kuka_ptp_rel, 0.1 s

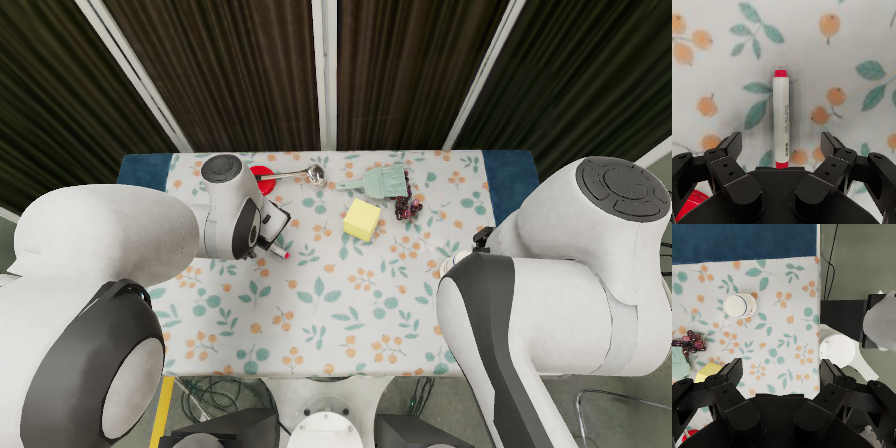R joints 1 -40 -1 -154 0 113 46, 327 -250 299, -2 2 -100, -100 3 2, 85. L joints -14 23 4 -134 -8 156 72, 501 167 26, -2 -2 -100, -87 50 1, 85. Camera 186 -39 882, 39 3 -92, 4 -100 -1

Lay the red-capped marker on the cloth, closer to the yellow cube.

L: PTP_REL {A1 -0.11, A2 -0.98, A3 0.20, A4 -0.13, A5 0.25, A6 -0.84, A7 -0.17}
L: GRIP(85.0)
